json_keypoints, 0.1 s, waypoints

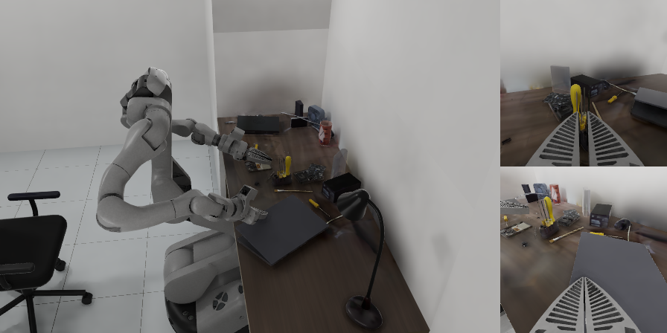R 374 -212 82, 61 51 -61, 63 -77 0, 0. L 447 115 116, 89 -33 -32, -35 -94 0, 12. Camera 122 -1543 1239, 12 82 -56, 99 -14 0
{"right": {"points": [300.4, -272.3, 155.2, 367.7, -204.0, 82.4, 380.3, -219.4, 82.3]}, "left": {"points": [340.7, 154.7, 153.5, 441.9, 100.0, 115.7, 453.0, 129.9, 115.7]}}

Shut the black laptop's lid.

{"right": {"points": [299.5, -270.9, 141.0, 367.0, -202.7, 68.3, 379.7, -218.2, 68.3]}, "left": {"points": [340.8, 155.4, 153.1, 442.1, 100.9, 115.4, 453.1, 130.5, 115.3]}}
